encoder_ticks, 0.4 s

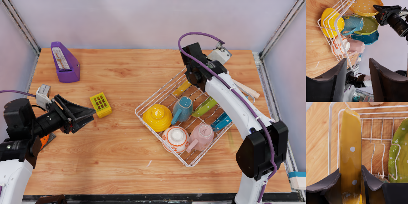R joints 24 114 104 -47 35 62, 482 -173 185, 64 -35 -68, -66 -71 -26, 24. L joints 8 57 44 -18 48 -56, 281 200 252, 68 -65 -35, 15 -35 93, 36. Camera -14 13 891, 47 -2 -88, 0 -100 2
2317,3347,3233,1517,2445,2758,24,2144,2697,2546,1839,2593,1407,36

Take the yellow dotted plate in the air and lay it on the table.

2315,3309,3304,1474,2454,2761,0,2154,2709,2547,1868,2629,1384,36
